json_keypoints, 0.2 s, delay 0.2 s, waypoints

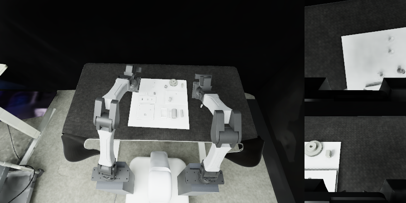R 477 -252 74, 71 -5 -70, -5 -100 1, 35. L 506 157 65, 53 -10 -84, -18 -98 0, 33. Camera -122 18 969, 52 2 -85, 3 -100 -1
{"right": {"points": [391.6, -246.5, 158.1, 478.3, -224.4, 73.5, 475.4, -279.8, 74.3]}, "left": {"points": [442.3, 169.1, 165.6, 501.5, 130.8, 64.9, 511.1, 182.9, 64.8]}}

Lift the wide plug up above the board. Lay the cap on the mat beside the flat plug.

{"right": {"points": [414.3, -207.7, 139.1, 511.4, -182.7, 67.6, 509.9, -237.7, 67.5]}, "left": {"points": [443.5, 111.5, 171.1, 499.1, 66.1, 71.3, 514.4, 116.8, 70.9]}}
